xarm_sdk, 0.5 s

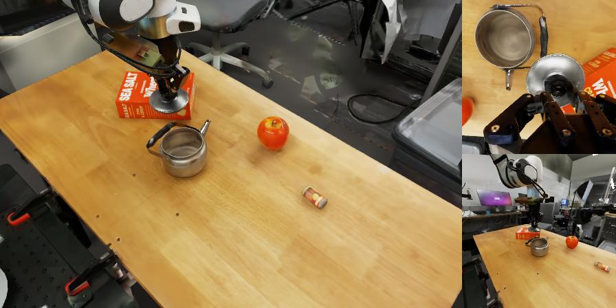R 544 106 143, 3 3 -100, -16 99 2, 25. Camera 145 -503 701, 48 48 -74, 71 -71 0
arm.set_servo_cartesian([543.7, 106.4, 142.7, 178.6, 1.7, -171.1])
arm.set_gripper_position(252)

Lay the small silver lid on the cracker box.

arm.set_servo_cartesian([570.3, 176.1, 137.0, 180.2, 0.0, -171.3])
arm.set_gripper_position(0)
